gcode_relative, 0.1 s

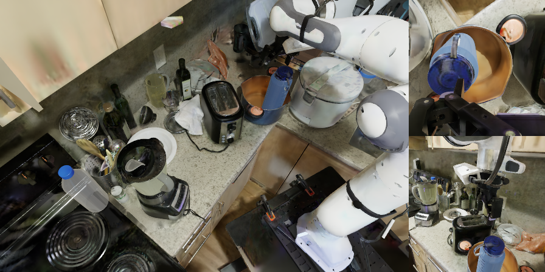R 543 -139 344, 1 4 -100, 20 98 4, 88. Camera 7 495 1032, 48 -27 -84, -50 -87 0

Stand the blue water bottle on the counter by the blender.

G91 G1 X-2.2 Y-12.2 Z-0.9 A0.0 B0.0 C0.0 S87.6
